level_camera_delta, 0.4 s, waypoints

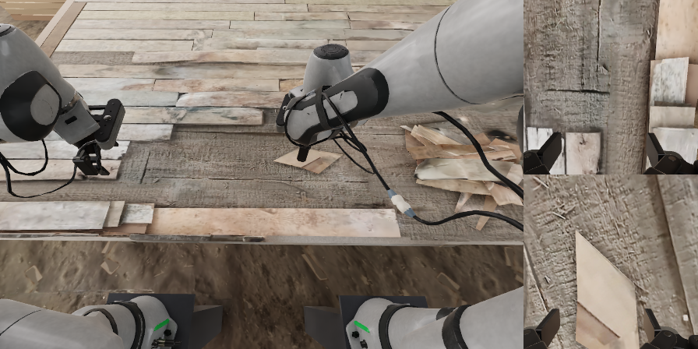R 143 658 432, 0 100 -1, 30 1 95, 90. L -412 564 334, -2 100 -3, 3 -3 -100, 90. Camera 706, 0 89 46, 100 0 0

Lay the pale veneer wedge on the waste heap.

R499546501497495496500 L500500500500500500500
